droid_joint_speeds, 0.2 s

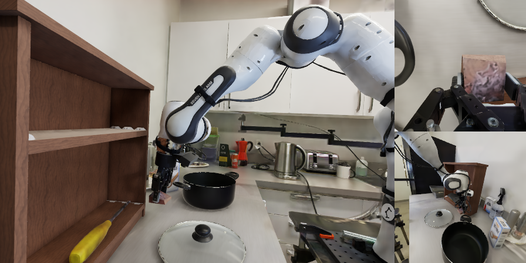R joints -7 38 -3 -103 5 149 -12, 675 -105 86, 13 0 -99, 2 100 1, 60. Camera 424 530 354, 19 -98 -4, -98 -20 5

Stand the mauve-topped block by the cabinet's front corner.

[-0.03, 0.20, 0.02, 0.09, 0.01, 0.11, -0.02, 0.78]
